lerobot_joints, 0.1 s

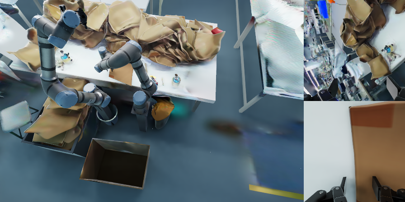R joints -26 -114 -110 -47 90 55, 365 207 732, 0 -1 -100, 15 -99 1, 50. L joints -115 -60 -60 -125 145 41, 162 248 1495, 57 64 -52, -49 -24 -84, 88. Camera -621 -458 2162, 44 8 -89, 20 -98 1
{"right_j1.pos": -26.2, "right_j2.pos": -113.9, "right_j3.pos": -109.8, "right_j4.pos": -46.7, "right_j5.pos": 90.0, "right_j6.pos": 54.8, "right_grip.pos": 57, "left_j1.pos": -115.2, "left_j2.pos": -60.0, "left_j3.pos": -60.0, "left_j4.pos": -125.1, "left_j5.pos": 145.0, "left_j6.pos": 41.2, "left_grip.pos": 100}

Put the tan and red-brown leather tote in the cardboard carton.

{"right_j1.pos": -26.2, "right_j2.pos": -113.8, "right_j3.pos": -109.6, "right_j4.pos": -46.8, "right_j5.pos": 90.1, "right_j6.pos": 54.8, "right_grip.pos": 52, "left_j1.pos": -115.2, "left_j2.pos": -60.0, "left_j3.pos": -60.0, "left_j4.pos": -125.1, "left_j5.pos": 145.0, "left_j6.pos": 41.2, "left_grip.pos": 100}
